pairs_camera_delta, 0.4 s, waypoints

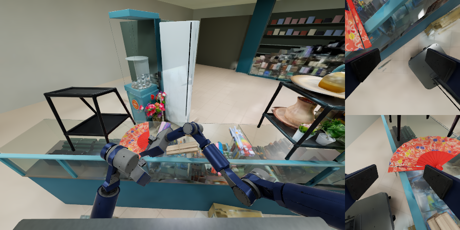R -148 190 669, -72 43 55, 33 -49 81, 86. L -151 297 583, 11 62 78, 79 42 -45, 86. Base. Camera 658, 0 -82 -58

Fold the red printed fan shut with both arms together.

R: position x=-1 y=-1 z=+0 rotation rx=+0.0 ry=+0.0 rz=+0.1 | L: position x=+1 y=+0 z=-1 rotation rx=-0.1 ry=-0.4 rz=+0.1 | base forward=+19 left=+2 turn_left=+0.0
